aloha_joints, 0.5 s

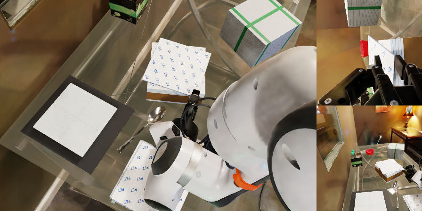R joints -12 26 31 -152 -141 99 78, 531 41 97, 91 -36 -23, -21 9 -97, 27. Camera 151 201 801, 45 -6 -89, -3 -100 6
[-0.214, 0.451, 0.533, -2.654, -2.464, 1.726, 1.365, 0.31]

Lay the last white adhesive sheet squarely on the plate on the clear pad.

[-0.211, 0.499, 0.517, -2.612, -2.470, 1.732, 1.345, 0.29]
